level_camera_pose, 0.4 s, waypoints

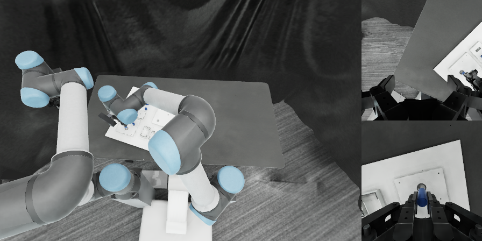R -315 977 492, 0 100 -1, -84 1 54, 15. L -521 783 493, 0 100 0, 91 0 41, 85. Camera 1056, 1 89 46, 100 -1 0
R421744373500600499416501554015 L370696373500600500591500541085

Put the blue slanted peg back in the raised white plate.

R459739384512598484438520576000
